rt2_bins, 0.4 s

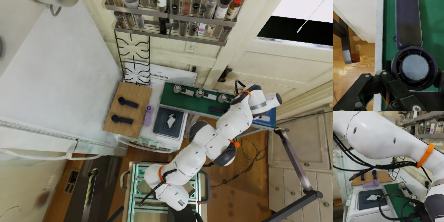R 492 -433 105, 4 46 -89, 99 -16 -4, 56. Camera 132 -7 1152, 31 3 -95, 6 -100 -1

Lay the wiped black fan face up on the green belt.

0 128 128 119 132 127 127 209
